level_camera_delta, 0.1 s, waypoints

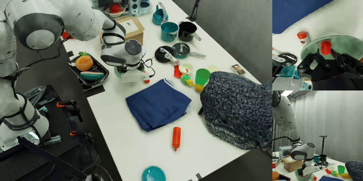R -34 889 770, -6 91 41, -99 1 -17, 53. Camera 929, 0 81 58, 100 0 0

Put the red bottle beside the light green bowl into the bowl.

R506438494499500501501
